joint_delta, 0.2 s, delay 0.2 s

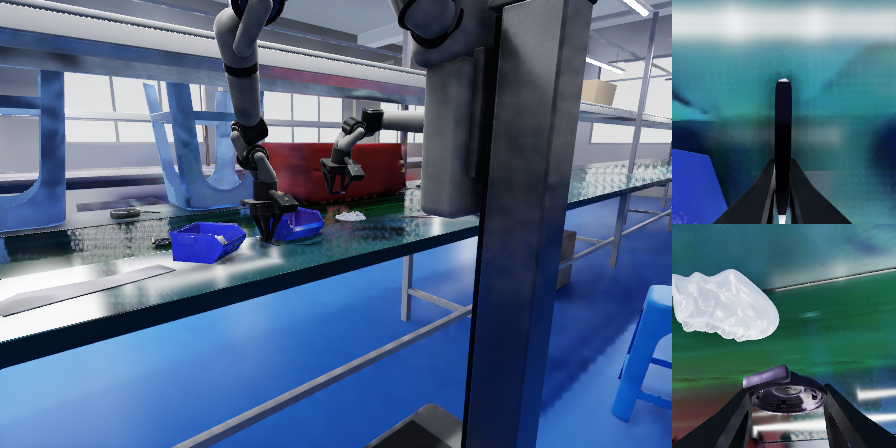R joints -26 35 -47 -116 -69 -26 -85, 433 -32 97, 29 -5 -95, 18 98 0, 42. L joints -62 53 -93 -86 -65 -36 -28, 328 261 18, -1 1 -100, -1 100 1, 8. Camera -455 676 237, 76 -61 -21, -62 -78 0

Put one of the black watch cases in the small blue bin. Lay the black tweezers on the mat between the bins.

R489503491501502510506490 L503497504506498499507513
